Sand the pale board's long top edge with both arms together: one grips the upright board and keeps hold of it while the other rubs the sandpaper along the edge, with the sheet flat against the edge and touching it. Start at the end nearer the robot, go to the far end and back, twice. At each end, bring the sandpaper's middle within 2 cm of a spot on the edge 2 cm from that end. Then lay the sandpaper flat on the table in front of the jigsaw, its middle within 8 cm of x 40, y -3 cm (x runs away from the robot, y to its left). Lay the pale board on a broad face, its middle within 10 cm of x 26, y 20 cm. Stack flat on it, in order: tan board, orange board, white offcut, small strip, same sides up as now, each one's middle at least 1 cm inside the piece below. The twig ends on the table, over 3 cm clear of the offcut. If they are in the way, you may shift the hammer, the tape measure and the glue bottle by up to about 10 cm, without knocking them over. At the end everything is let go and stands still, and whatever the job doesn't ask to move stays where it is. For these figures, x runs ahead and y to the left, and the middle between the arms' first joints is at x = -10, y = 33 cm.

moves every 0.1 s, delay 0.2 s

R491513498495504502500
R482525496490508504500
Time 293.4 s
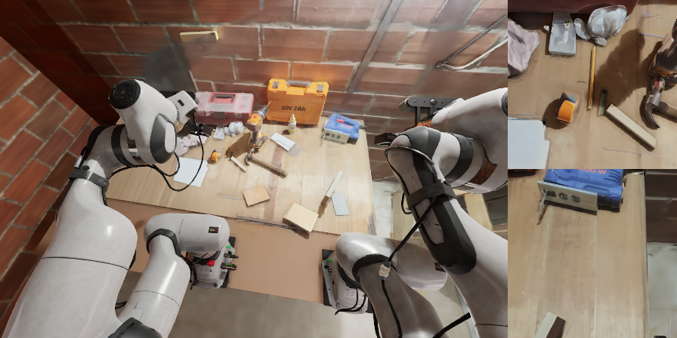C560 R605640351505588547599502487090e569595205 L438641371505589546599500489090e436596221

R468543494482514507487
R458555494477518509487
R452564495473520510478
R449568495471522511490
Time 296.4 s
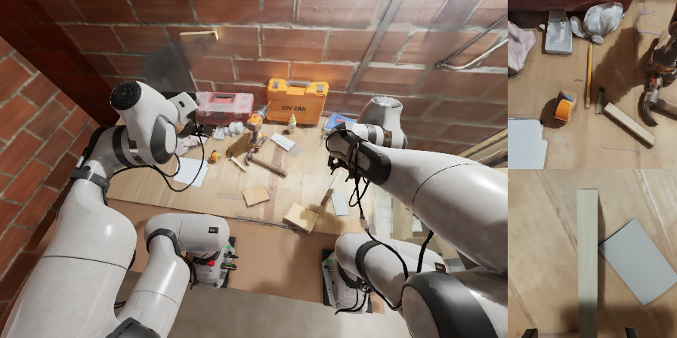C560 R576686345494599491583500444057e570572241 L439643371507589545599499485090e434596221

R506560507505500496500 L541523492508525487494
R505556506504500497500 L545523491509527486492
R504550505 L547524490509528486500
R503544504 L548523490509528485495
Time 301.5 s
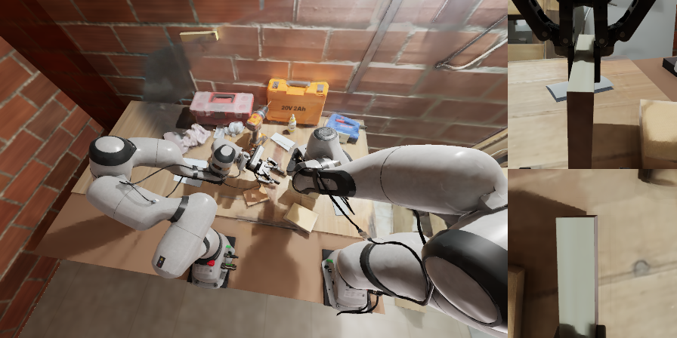C560 R547708347500600499539501592020e578568260 L521712358587533463461500408057e379627330

R500520501 L526524487
R500519501 L529524487
R500514501 L529522488
R501510501 L527519490
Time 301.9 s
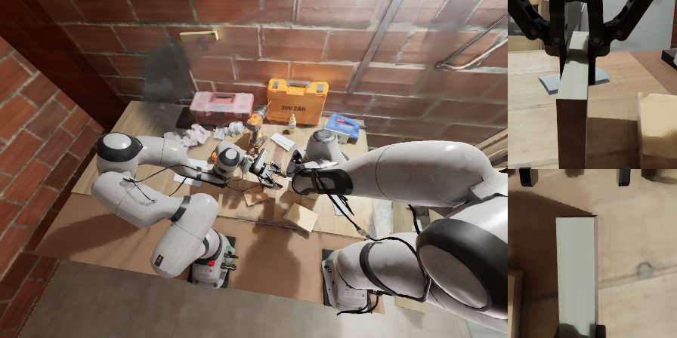C560 R547712347500600499539501592020e577568263 L525717355585536462460498408057e382629334

R501506501 L524515493501500497500
R501506501 L521513496501500497500
R501506501 L515509500502499497500
R501506501 L510507503502499497500
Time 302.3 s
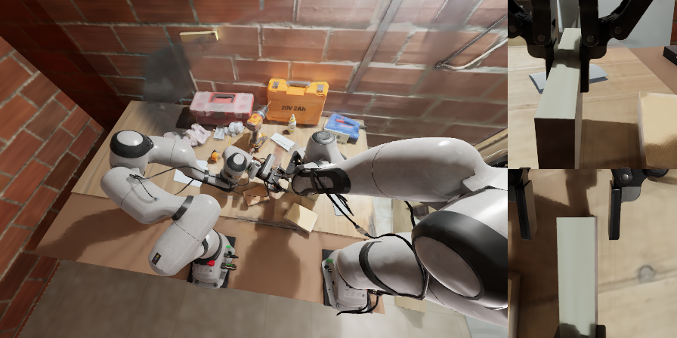C560 R546713347499600499539501592020e576568265 L532721351585536462460497408057e386633339

R501506501 L506506504502500498460
R501506501 L504505504502500498460
R501506500 L503506504502500498460
R501506500 L503505503502500498460
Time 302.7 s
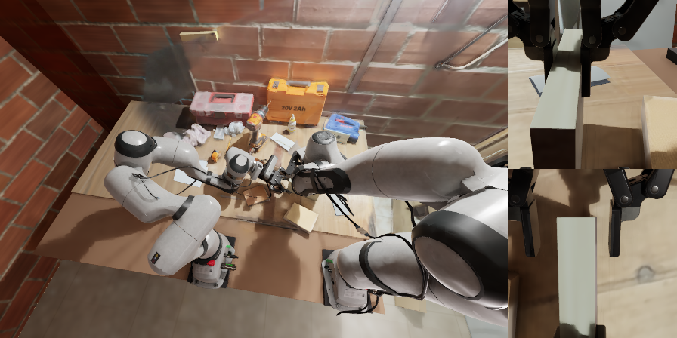C560 R547713347499600499539501592020e576568265 L535722350586535462460498408048e387635341

R501506500 L502505499501501498474
R501506499 L501505496500501499480
R501506499 L501505496500501499480
R501506499 L501505496500501499480
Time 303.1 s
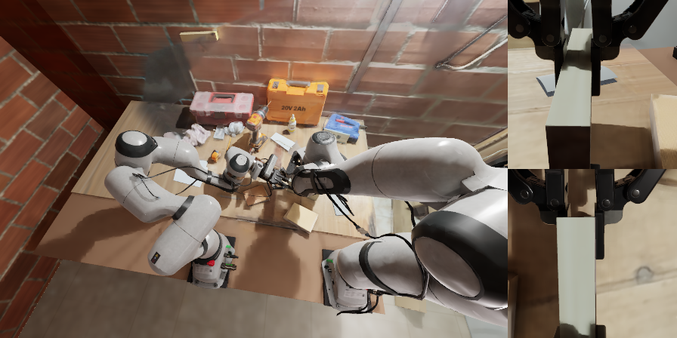C560 R546713347500600500538501592020e576568265 L535722352586535464461499408020e387636342

R501506499 L501505496
R501506499 L501505496
R501506499 L501505496
R501506499 L501505496
R501506499500501500526 L501505496
R501506499500501500526 L501505496
R501506499500501500526 L501505496
R501505498500501499517 L501505496
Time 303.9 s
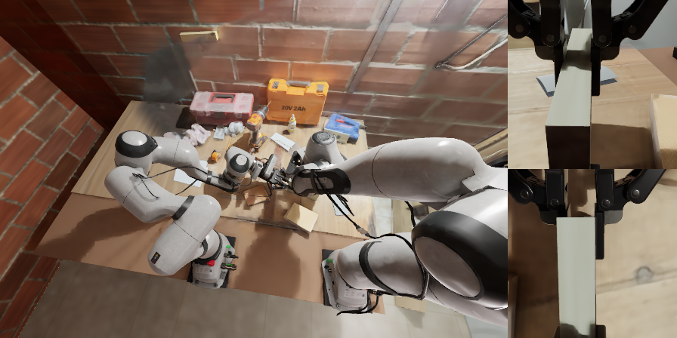C560 R546713347499600500538500592025e576568265 L535722352586535464461499408020e387636342

R501501499 L501505497
R501497500 L501505497
R500495501 L500505497
R500494501 L500505498
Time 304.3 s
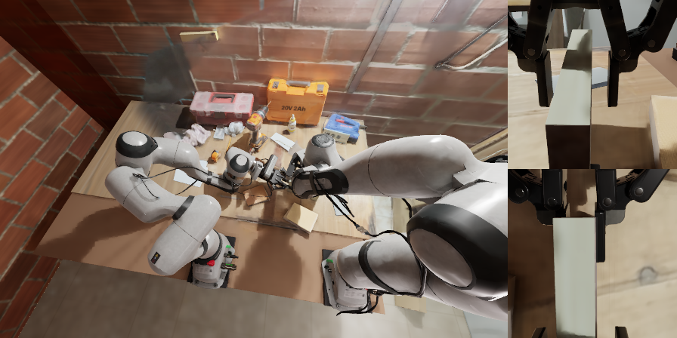C560 R547716347500600500539500592046e576568267 L535722352587534463461500408020e387637342

R500494501 L499505498
R500494501 L499505498
R501495501 L499505498
R501495500 L499505498
